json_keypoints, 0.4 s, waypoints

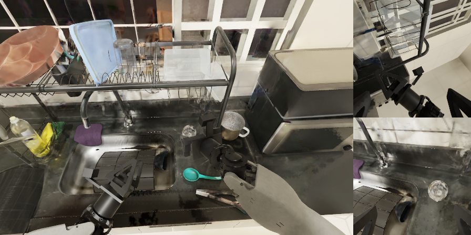R 519 -7 286, 82 38 -43, 37 -92 -11, 89. L 387 169 330, 76 -55 34, -43 -3 90, 89. Base. Head 0 49. Camera 158 59 786, 66 -1 -75, -1 -100 0
{"right": {"points": [420.9, -52.4, 338.0, 498.8, 43.3, 291.8, 539.1, -57.2, 280.1]}, "left": {"points": [296.2, 235.4, 289.2, 363.9, 167.2, 379.2, 410.5, 170.5, 281.2]}, "base": [0.0, 0.0, 0.000], "head": [0.000, 0.852]}

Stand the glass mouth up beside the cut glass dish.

{"right": {"points": [412.4, -48.1, 473.4, 463.8, 65.5, 430.1, 532.1, -20.6, 425.1]}, "left": {"points": [296.2, 235.3, 288.8, 363.6, 167.2, 379.6, 410.9, 170.5, 280.4]}, "head": [0.000, 0.851]}
